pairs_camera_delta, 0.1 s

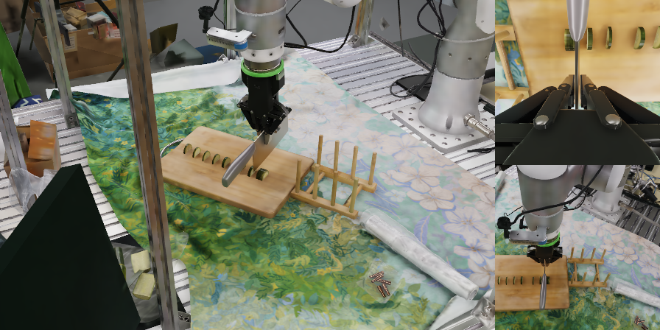R 41 -63 1353, 5 77 64, -86 -29 42, 5. Camera 845, 0 -81 -58

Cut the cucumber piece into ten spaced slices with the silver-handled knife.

position x=+6 y=+1 z=-3 rotation rx=+0.0 ry=-0.3 rz=-0.2 grip=-5
